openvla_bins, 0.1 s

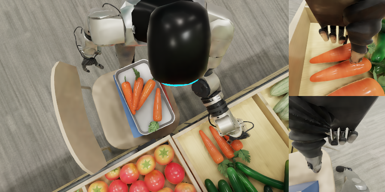R -230 -138 1037, 57 33 75, 82 -16 -56, 72, tips -17 -65 142, -16 -158 135, 5 -90 98, 16 -93 90, 31 -98 80. L 350 174 865, -23 64 74, 88 -19 43, 45, tips -18 78 139, -18 137 134, -3 95 93, 11 100 86, 25 101 78. Camera 1159, 0 -11 -99

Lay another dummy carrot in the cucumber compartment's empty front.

128 128 128 128 128 128 255 128 128 128 128 128 128 128 128 128 128 128 128 128 128 128 129 127 120 128 128 128 169 128 128 128 128 128 128 128 128 128 128 128 128 128 128 128
